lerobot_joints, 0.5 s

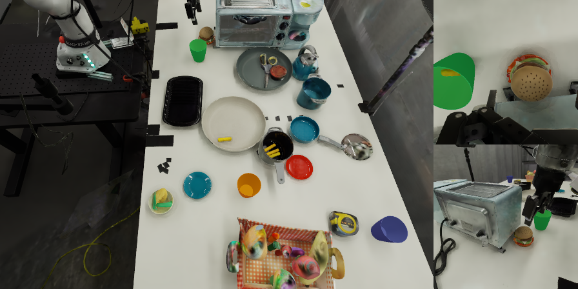R joints -8 9 24 -147 -39 161 66, 458 145 120, 19 -8 -98, 24 97 -3, 88. Camera 460 -863 844, 4 45 -89, 100 -8 1
{"j1.pos": -8.4, "j2.pos": 8.8, "j3.pos": 24.3, "j4.pos": -146.7, "j5.pos": -38.6, "j6.pos": 161.0, "j7.pos": 65.7, "grip.pos": 100}

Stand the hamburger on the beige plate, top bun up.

{"j1.pos": -5.8, "j2.pos": 13.8, "j3.pos": 20.2, "j4.pos": -143.1, "j5.pos": -48.4, "j6.pos": 163.8, "j7.pos": 74.4, "grip.pos": 100}
